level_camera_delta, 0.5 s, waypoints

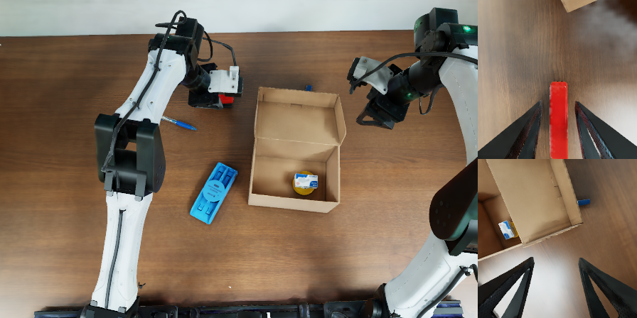R 280 630 354, -30 95 13, 46 2 89, 66. L -46 759 455, 43 90 9, -5 13 -99, 45. Camera 791, 1 94 35, 100 -1 0

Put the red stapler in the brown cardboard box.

R500500500500500500501 L499506499499500501497
